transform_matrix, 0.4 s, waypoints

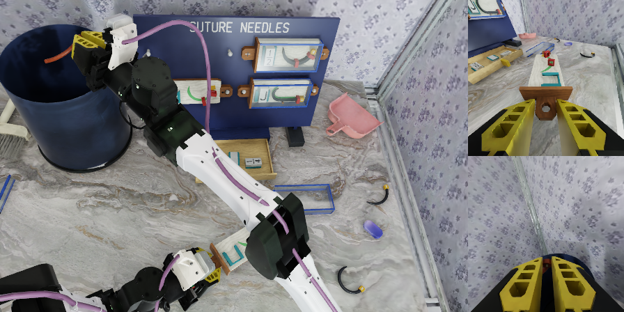R 522 200 356, 67 72 20, 74 -62 -25, 11. L 199 -42 57, 49 -80 -34, -85 -52 0, 28. Camera -1 2 841, 51 -11 -85, -4 -99 11
right matrix: 0.057 0.745 0.665 0.522 -0.321 -0.617 0.718 0.200 0.945 -0.254 0.204 0.356; gripper: 0.011
left matrix: 0.179 -0.853 0.490 0.199 -0.284 -0.521 -0.805 -0.042 0.942 0.005 -0.336 0.057; gripper: 0.028

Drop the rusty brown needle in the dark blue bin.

right matrix: 0.072 0.730 0.680 0.526 -0.306 -0.633 0.711 0.199 0.949 -0.259 0.178 0.347; gripper: 0.000
left matrix: 0.181 -0.856 0.485 0.199 -0.282 -0.518 -0.808 -0.042 0.942 0.009 -0.334 0.056; gripper: 0.014
